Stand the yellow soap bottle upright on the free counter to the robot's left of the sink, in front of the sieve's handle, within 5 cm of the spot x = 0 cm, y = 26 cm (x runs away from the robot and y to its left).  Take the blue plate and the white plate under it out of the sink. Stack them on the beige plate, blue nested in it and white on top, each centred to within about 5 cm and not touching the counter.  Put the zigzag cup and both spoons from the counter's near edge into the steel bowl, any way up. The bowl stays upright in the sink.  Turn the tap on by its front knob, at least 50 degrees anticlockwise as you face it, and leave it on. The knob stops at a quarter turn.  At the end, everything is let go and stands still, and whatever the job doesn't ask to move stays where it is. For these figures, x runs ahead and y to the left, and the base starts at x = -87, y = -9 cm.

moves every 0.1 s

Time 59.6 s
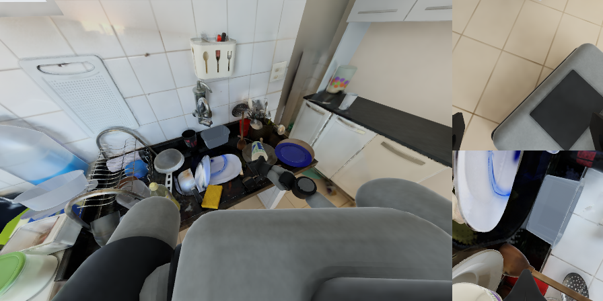C545 R521625348443545569453413517000e593599239 L483717289550575543570494429089e446605226

L518488506508517495500
L521485506508517495500
L525480505509516495500
L524477502509516496500
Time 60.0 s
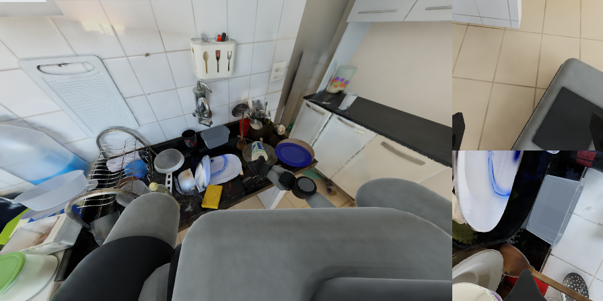C545 R521625348443545569453413517000e593599239 L492711290566565538550500413089e444604230

L528470499510516495500
L532463502511515495500
L534458501511514495500
L536456496511513495500
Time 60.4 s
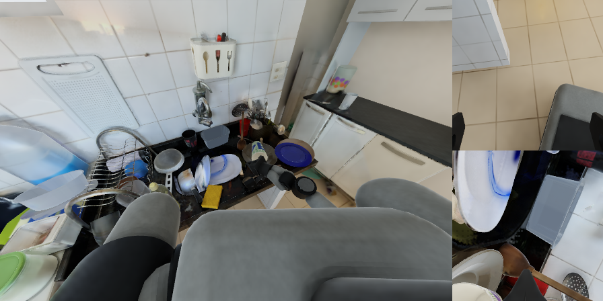C545 R521625348443545569453413517000e593599239 L506695291577555532531512406089e440601229

L537456493511513496500
L538456491511512496500
L537455493511512496500
L536455495510512496500
